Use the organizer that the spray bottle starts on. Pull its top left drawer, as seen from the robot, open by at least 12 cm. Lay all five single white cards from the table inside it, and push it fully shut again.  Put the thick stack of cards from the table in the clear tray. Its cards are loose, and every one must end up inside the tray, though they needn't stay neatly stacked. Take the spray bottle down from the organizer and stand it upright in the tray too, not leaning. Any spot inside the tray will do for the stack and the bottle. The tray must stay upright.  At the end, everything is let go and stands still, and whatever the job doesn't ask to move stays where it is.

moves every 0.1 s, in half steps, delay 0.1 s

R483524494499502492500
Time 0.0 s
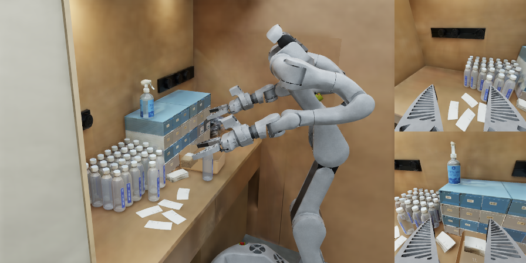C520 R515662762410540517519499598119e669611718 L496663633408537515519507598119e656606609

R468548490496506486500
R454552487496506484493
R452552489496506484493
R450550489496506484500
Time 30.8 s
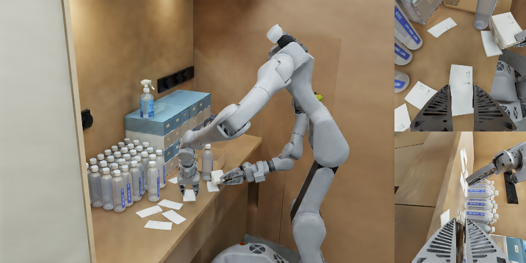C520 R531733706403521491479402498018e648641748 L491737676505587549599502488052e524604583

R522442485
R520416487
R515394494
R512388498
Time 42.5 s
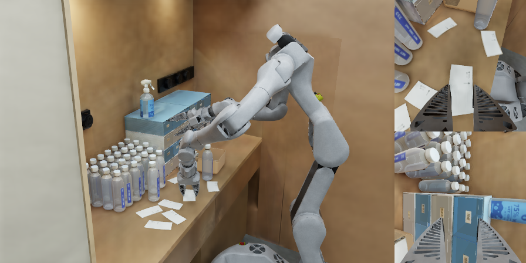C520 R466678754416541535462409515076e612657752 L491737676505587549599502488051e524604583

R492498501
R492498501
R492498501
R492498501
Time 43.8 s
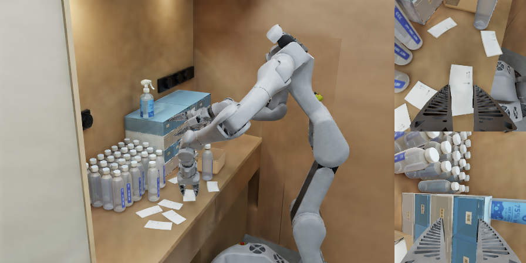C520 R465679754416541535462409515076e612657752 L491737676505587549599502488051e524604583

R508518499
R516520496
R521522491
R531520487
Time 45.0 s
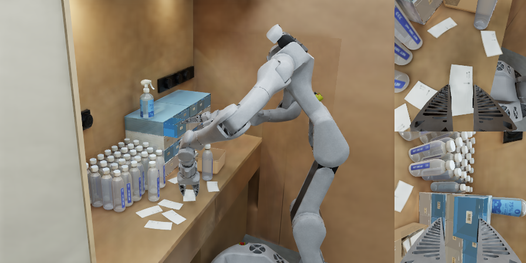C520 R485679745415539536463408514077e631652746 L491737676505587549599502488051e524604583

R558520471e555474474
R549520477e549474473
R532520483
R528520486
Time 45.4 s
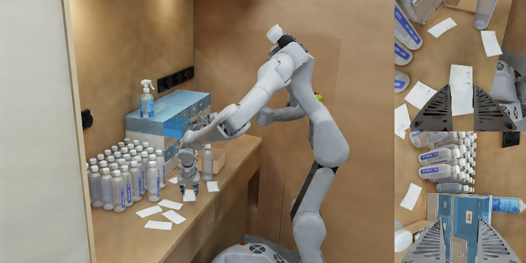C520 R494679741415539535463408514077e640647743 L491737676505587549599502488051e524604583

R528518484
R528520484
R524520486
R522518487e522486483
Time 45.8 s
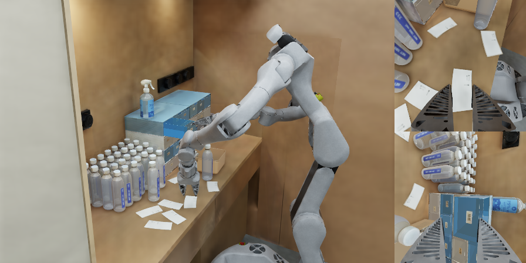C520 R498679739415539536464408514078e643645742 L491737676505587549599502488047e524604583

R523518489e524484482
R521520489
R519520489
R519518489
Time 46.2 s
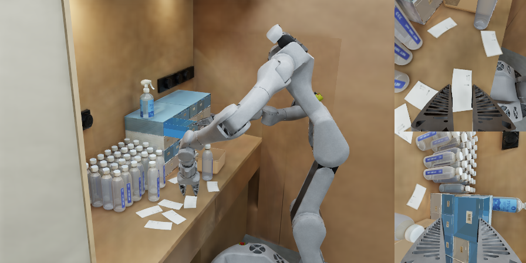C520 R500679738415539535463408514078e646643740 L491737676505587549599502488047e524604583

R517518489
R513518492
R511518492
R509518493
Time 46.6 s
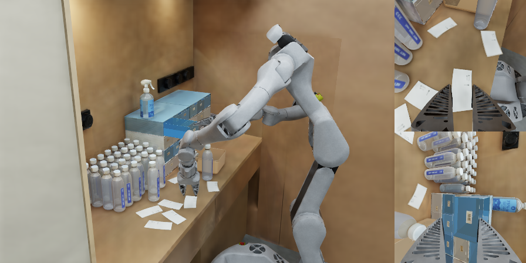C520 R501679738415539535463408514078e647643740 L491737676505587549599502488047e524604584

R509518493
R509518493
R509518493
R509518493
R509518493
R509508495 L502504514500500500510
R507498495 L504506528500502500510
R521484493493500495500 L507508535500504500516
R533470493490502497500 L507510537500504500512
R540482508477504497500 L505512536500504500517
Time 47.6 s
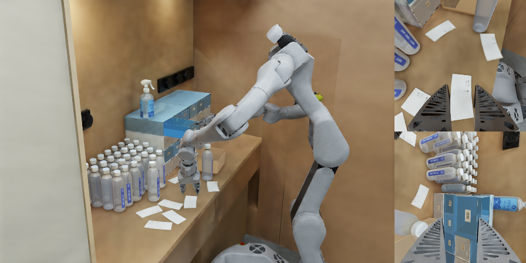C520 R503677737416542535462409517077e649641740 L492738682505587549599502486062e523605586

R538504523467506495500 L507512535500504500512
R536508537463508495500e532470554 L505508520500502500507
R536508537463508495500e534462556 L503506506
R540508537463506495500 L500504498
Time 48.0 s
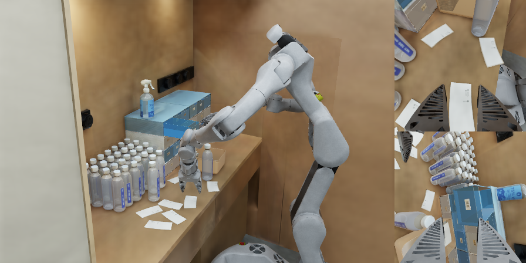C520 R510677742419552527460417539077e654636747 L493739687507587550599502484075e521608590

R539510535463506495500
R539508535465506495500e553430531
R541510532463506493500e566420484
R548514525460506492500
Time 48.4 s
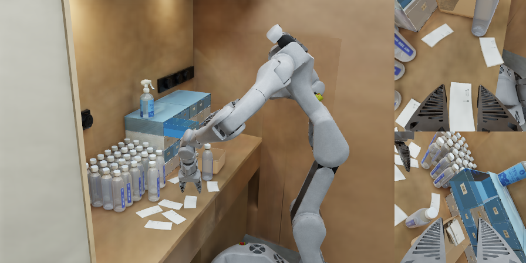C520 R515678750421559516461431561077e661626757 L493739687506587550599502484075e521608590

R546514526460508492500
R544514528461508494500
R543514530461508494500
R541516534461508494500
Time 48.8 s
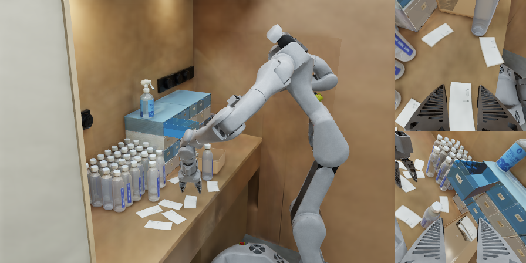C520 R523679757424565502461452579077e670616747 L493740687506587549599502484075e521608590

R537514533461510494500
R531510532465510495500
R520506527471508498500
R515504522476506500500
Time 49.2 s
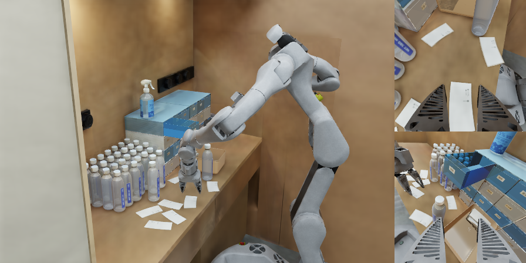C520 R530682763427568489464476590077e669618740 L493740687506587549599502484075e521608590

R508502511486502500500
R505500509488502500500
R505500507488502500500
R506502511488502500500
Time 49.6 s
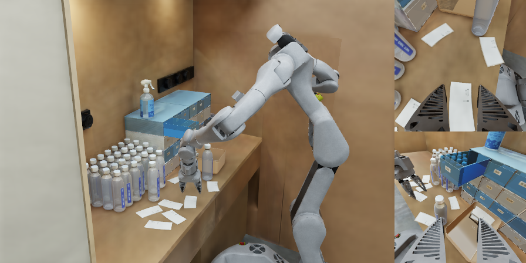C520 R533683767427567483466487593077e667622741 L493740687506587549599502484075e521608590

R505502507490502499500
R505500507490502499500
R505500505490502499500
R505502507490502499500
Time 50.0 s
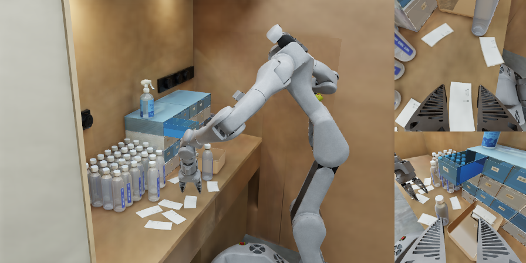C520 R534683768428566480467493594077e666623741 L493740687506587549599502484075e521608590

R505502505492502499500
R501502504
hold
hold
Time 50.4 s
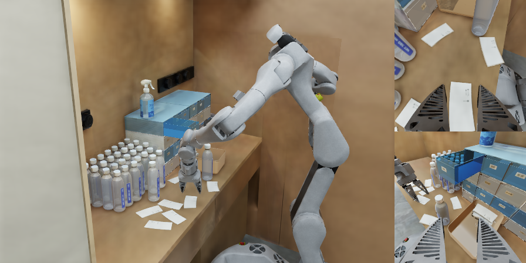C520 R535683769428566478468496595077e665624742 L493740687506587549599502484075e521608590

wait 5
L501512508500500500495
L502524516500500500495
L505530521500500500490
L506528525500500500494
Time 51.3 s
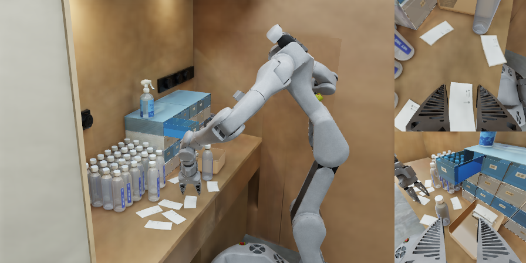C520 R535683769428565478468497595077e665625742 L492743688506587549599502484068e520610592

L504520512
L501512496
L500508486
L500508484
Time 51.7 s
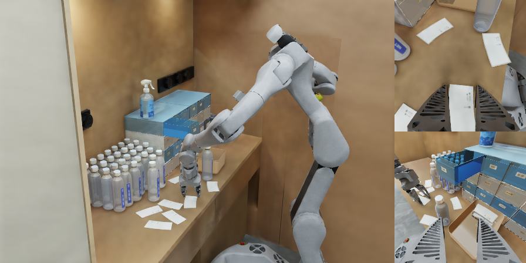C520 R535683769428565478468497595077e665625742 L493747689506587549599502484063e520612594

L502504488502502498495
L503504490500500498495
L501504492
L499502492
